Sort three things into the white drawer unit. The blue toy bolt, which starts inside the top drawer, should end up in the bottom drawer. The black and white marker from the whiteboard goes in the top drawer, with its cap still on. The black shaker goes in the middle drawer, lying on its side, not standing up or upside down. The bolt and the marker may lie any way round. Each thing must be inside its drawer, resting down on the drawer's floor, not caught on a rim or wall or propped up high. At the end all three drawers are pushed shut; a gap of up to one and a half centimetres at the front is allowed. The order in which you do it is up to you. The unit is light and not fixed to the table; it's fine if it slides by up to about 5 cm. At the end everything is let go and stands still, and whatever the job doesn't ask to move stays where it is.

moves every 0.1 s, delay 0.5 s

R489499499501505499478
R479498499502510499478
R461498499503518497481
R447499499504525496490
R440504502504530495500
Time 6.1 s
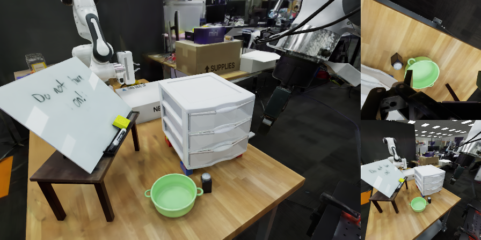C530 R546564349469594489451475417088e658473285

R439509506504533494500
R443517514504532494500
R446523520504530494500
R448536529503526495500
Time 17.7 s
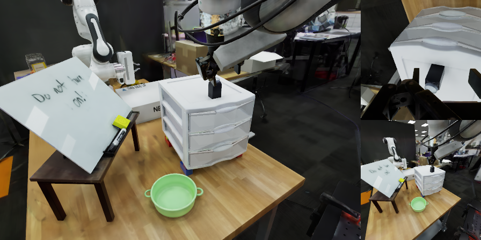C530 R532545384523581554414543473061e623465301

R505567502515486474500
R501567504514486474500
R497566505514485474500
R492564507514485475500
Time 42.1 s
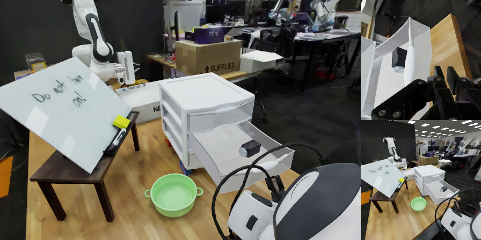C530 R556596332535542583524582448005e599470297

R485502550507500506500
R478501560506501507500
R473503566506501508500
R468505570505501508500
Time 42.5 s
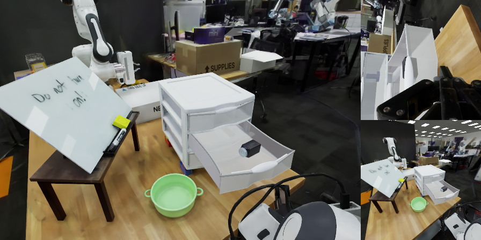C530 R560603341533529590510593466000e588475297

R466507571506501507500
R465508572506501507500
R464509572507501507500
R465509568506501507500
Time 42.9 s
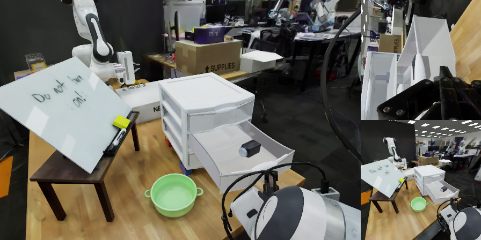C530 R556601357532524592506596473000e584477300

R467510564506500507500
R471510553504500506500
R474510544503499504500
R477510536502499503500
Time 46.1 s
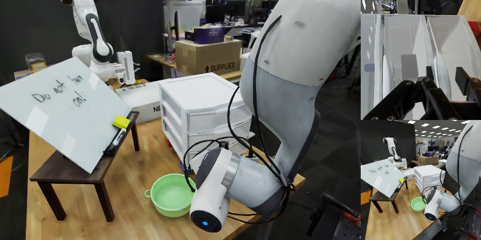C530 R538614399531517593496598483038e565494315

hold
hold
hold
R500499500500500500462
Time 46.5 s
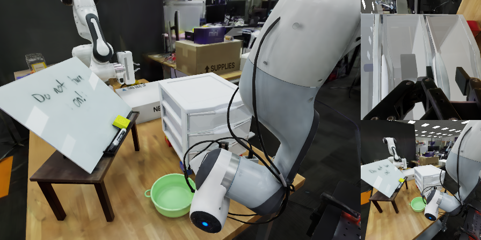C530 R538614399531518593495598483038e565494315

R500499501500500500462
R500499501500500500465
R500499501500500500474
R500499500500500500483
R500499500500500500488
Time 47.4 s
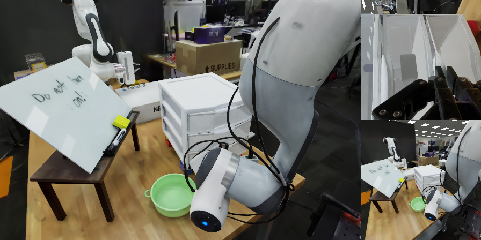C530 R538614399531518593495598483012e565494315

R529499424
R531499417
R530499417
R529499421
R524499435
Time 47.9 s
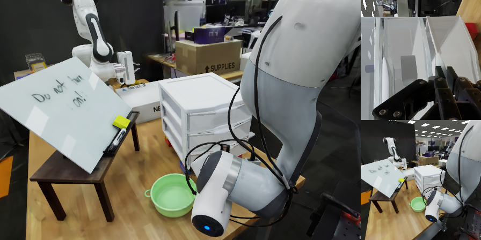C530 R540614394532517593495599484012e566493313

R520499447
R513498467
R507498481
R504498489
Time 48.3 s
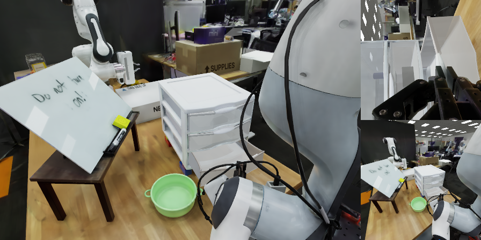C530 R549614371532516593495599485012e567491306

R503498492
R503498491499501500526
R504498490499501500526
R504498478499501500526
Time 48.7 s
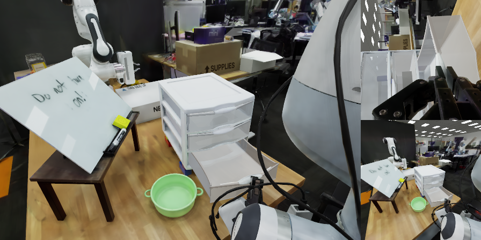C530 R553614360531516594495599485012e568489301

R504497469499501500518
R504486466500501500509
R503474468
R503450482
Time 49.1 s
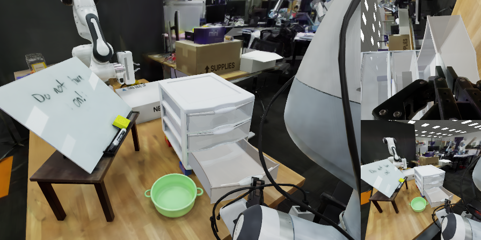C530 R553614359531517594495599484020e569489300

R503431495
R498422518
R494420534499502498500
R489429552498502498500
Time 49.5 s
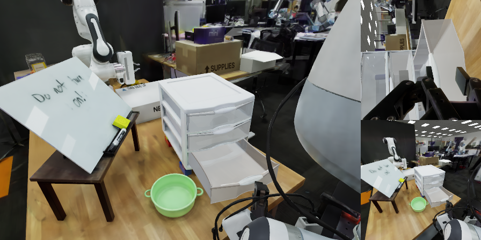C530 R552614350530519594495598482038e571487298

R483439564498501497500
R481451571499501497500
R479461572498500497500
R481474570498500497500
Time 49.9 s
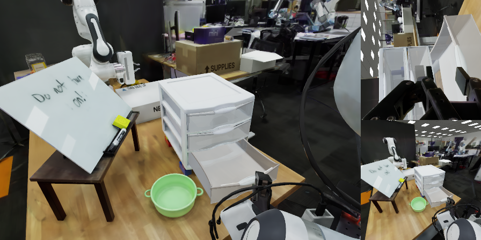C530 R548596351530517594493599485038e581479298

R483482569498500497500
R489492558498500496500
R493498549498500496500
R495501538498499496500
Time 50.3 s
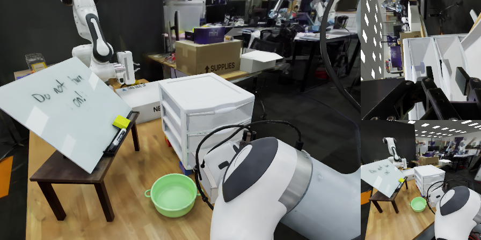C530 R542578371531516594492599485038e593472304

R495504533499499496500
R495505522499499497500
R495505514499500497500
R495505508499500497500
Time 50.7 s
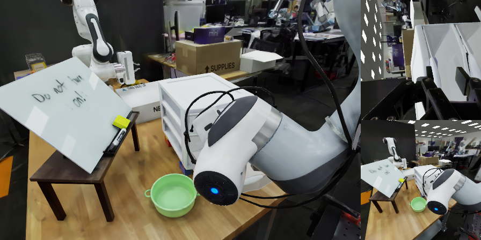C530 R539573390532517593492598485038e595471309

R495504506499500496500
R495504505499500496500
R496504505499500496500
R496504505
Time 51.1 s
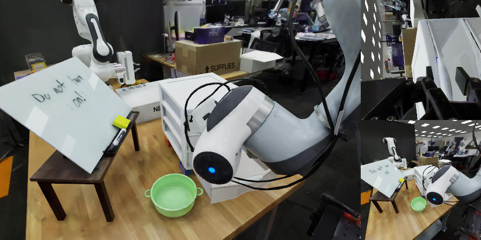C530 R539573397531518593492598484038e595472311

R498503503
R498502501
hold
hold
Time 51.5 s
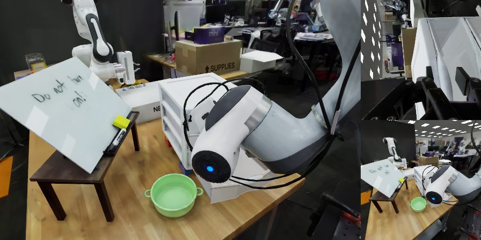C530 R539573397532518593493598484038e594472311

R500498499
R501498499
R502498500
R502499500
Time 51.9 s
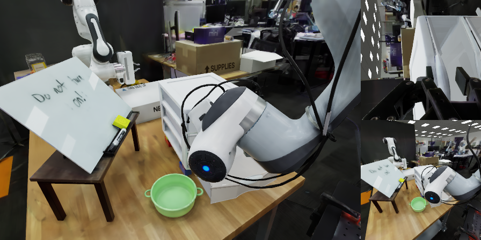C530 R538574399532517593495598483038e592473311

R502499500
R501499499
hold
R501499500500500501462
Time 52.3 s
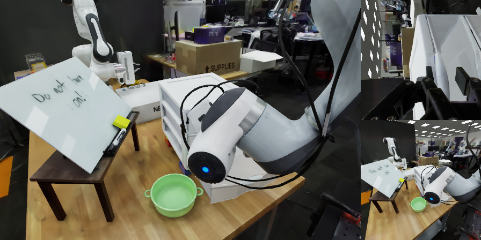C530 R538574398532517593495599483038e592473311

R501499500500500501462
R501499500500500501465
R501499500500500501474
R501499500500500501483
R501498500500500500489
R505498491500500500489
R508498481500500500489
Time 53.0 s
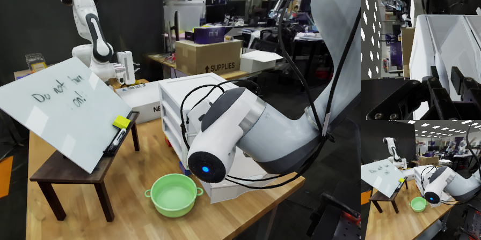C530 R538574398532517593495599483017e592473311

R516498462
R522498445
R528498431
R530498425
R530497424
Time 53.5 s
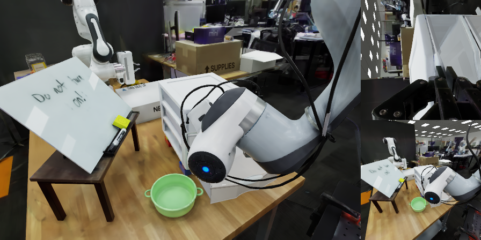C530 R538574398532518593496598483011e593472310

R530497426
R530497427
R529497428
R528497430
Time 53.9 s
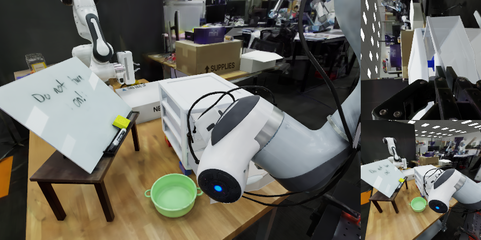C530 R544574382532517593496598483011e597470307

R527497433
R523497444
R518496455
R512496472
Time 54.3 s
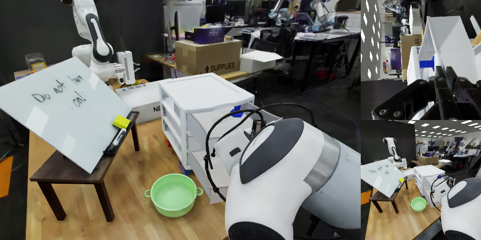C530 R552575361532518593496598483011e602468301

R507496484
R504496492
R503496494
R504496492501501502527
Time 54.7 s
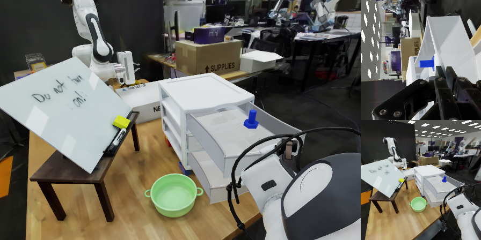C530 R558575344532518593497598483011e606467297

R504496491501501502527
R503496482501501502526
R503497474501501501518
R496493470500502502529
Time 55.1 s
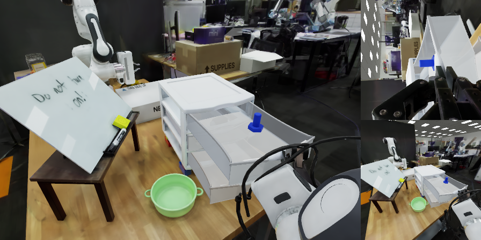C530 R559575341531518593497598483011e607467296

R489489468498504504521
R473476480495509508519
R461466491491513513512
R449459504488516516500
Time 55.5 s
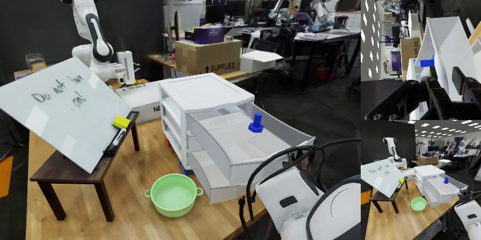C530 R560574337531518593495598483037e608467295

R442458513486518517500
R439467522485518516500
R438478526484518516500
R438494529483518517500
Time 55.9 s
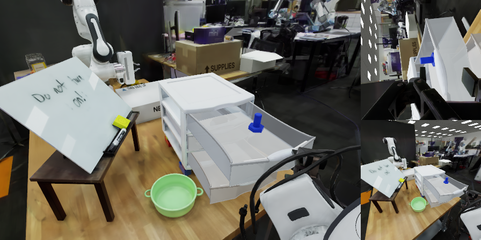C530 R554569330532524592486597480058e609467295

R437504530482519519500
R433513534482519519500
R430518537482520519500
R426522541483520520500
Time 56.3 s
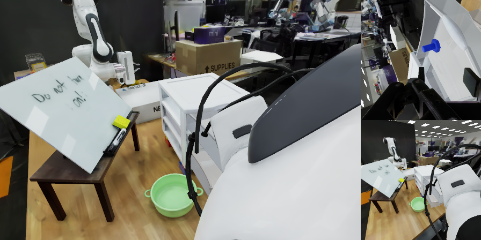C530 R538555335539543582462588472058e611466298

R423525543483520520500
R422527545483520520500
R422529546484520520500
R422531547484520520500
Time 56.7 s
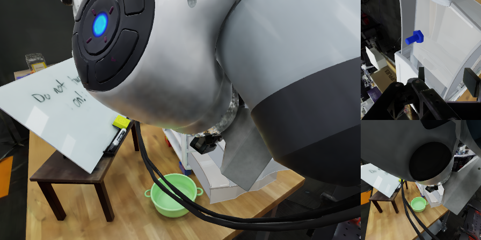C530 R521553344539565565437570466058e606467302

R422534548484520520500
R423537549484520520500
R423539550484520520500
R424542551485519519500
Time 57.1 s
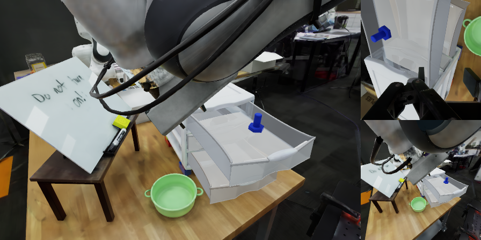C530 R501555356531584544417547470058e595471308

R425545551485519518500
R428548550486518517500
R431550548486517517500
R442547540488514514500
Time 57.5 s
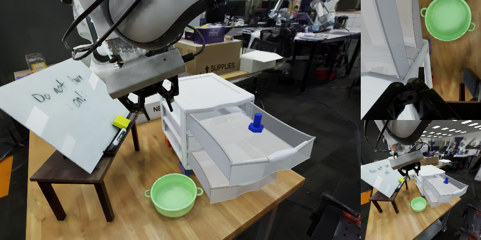C530 R481559368515596524404520481058e584478316

R453543533490512511500
R469535521493509506500
R480529512496506502500
R488525506497504500500
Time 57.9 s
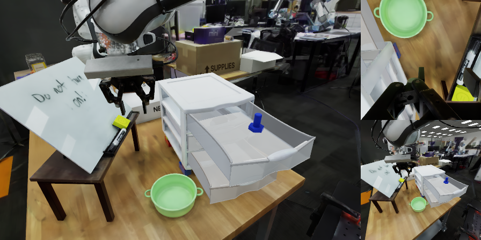C530 R461566381497600509400497496058e573489325

R493523504497503499500
R497524504497503498500
R500525504497503497500
R501525504498503497500
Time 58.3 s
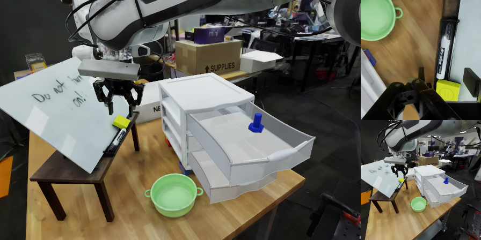C530 R451571389487599503401487504058e567498332

R501519502498502498500
R501510501
hold
R502496499
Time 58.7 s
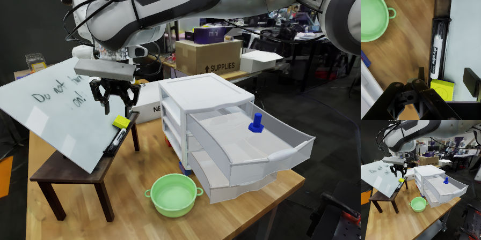C530 R449572389486599502401486506058e566501333

R502495498
R503497498
R503498498
R503499498
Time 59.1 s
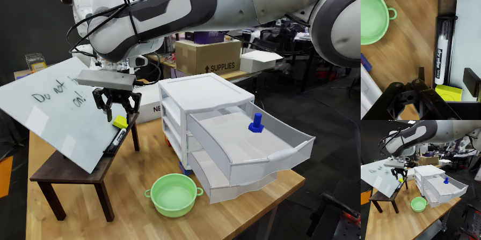C530 R449578390488599501401488508058e564504334

R503499498
R503499499
R503499499
R503500499
